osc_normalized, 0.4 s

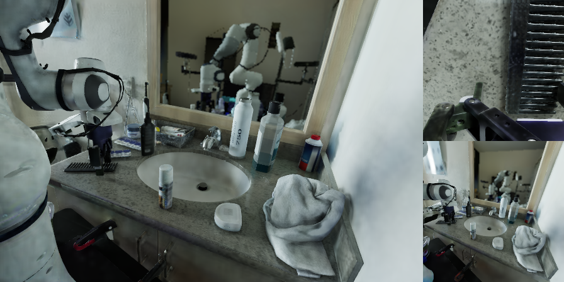R 305 248 6, -1 -4 -100, 74 67 -3, 85. Camera -43 -355 389, 81 46 -38, 53 -85 10

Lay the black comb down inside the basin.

[0.032, 0.030, 0.033, 0.003, 0.010, -0.002, -0.94]
